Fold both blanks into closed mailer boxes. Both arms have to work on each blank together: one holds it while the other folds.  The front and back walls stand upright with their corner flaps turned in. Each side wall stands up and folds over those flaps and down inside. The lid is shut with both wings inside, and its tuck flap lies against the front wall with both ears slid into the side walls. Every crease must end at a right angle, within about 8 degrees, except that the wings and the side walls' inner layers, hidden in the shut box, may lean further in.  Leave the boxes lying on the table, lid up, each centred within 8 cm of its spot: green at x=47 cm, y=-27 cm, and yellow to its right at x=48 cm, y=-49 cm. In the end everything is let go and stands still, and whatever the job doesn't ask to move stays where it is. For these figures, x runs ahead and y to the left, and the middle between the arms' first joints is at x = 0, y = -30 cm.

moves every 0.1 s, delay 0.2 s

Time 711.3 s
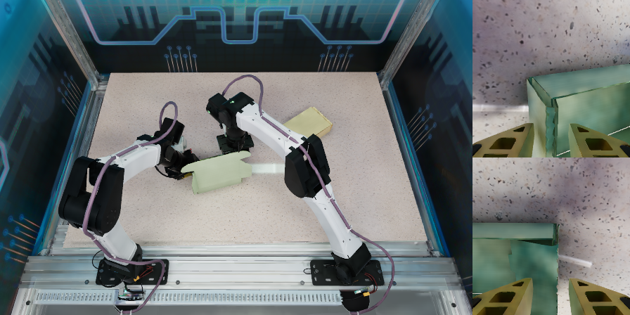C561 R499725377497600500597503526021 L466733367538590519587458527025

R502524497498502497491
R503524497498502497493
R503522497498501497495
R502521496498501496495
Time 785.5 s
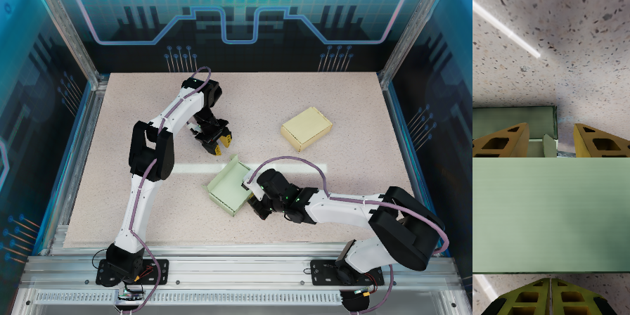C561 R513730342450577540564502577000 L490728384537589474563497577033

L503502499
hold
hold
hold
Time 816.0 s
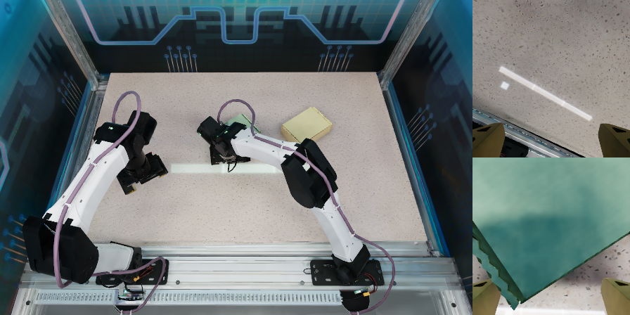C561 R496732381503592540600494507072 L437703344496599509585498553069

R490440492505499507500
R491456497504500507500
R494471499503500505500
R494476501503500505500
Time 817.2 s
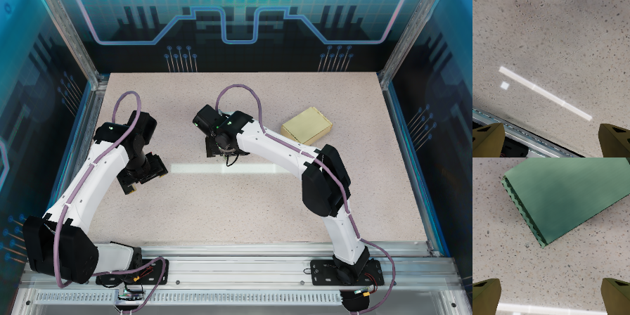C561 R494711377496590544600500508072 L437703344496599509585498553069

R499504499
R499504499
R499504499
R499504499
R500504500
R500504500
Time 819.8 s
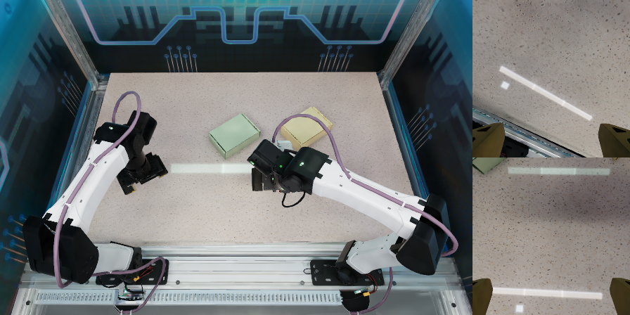C561 R528698343497590544600503502085 L437704344496600509585498553069

hold
hold
hold
hold
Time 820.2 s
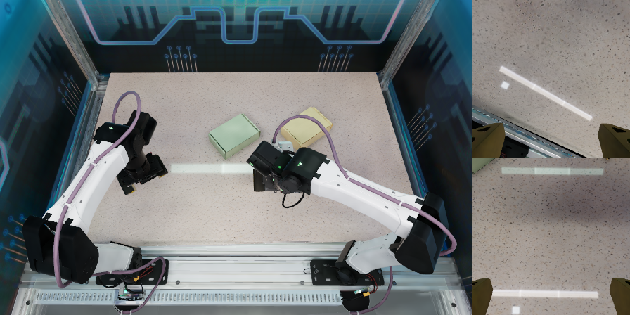C561 R529699343499590544600500501085 L437704344496600509585498553069

hold
hold
hold
hold
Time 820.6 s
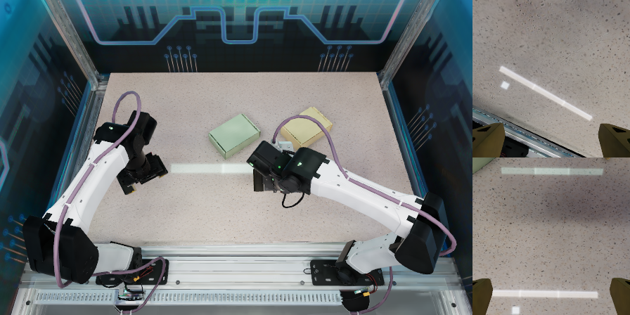C561 R529699343499590544600500501085 L437704344496600509585498553069

hold
hold
hold
hold
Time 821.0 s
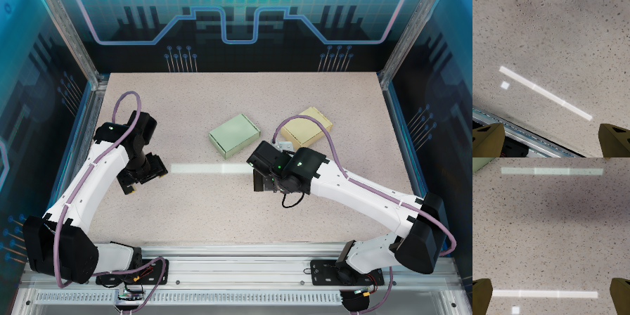C561 R529699343499590544600500501085 L437704344496600509585498553069

hold
hold
hold
hold
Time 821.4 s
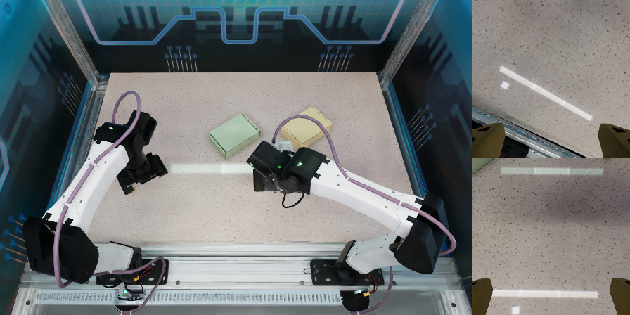C561 R529699343499590544600500501085 L437704344496600509585498553069

done
